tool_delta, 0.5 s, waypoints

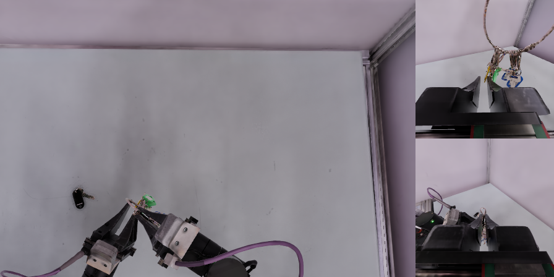R -112 719 13, -84 2 53, 53 1 85, 7. L -156 872 28, 41 -13 90, 91 -1 -42, 15. Camera 1016, 0 98 20, 100 0 0

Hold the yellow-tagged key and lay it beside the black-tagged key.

R500500500500500500496 L505506502501499500486
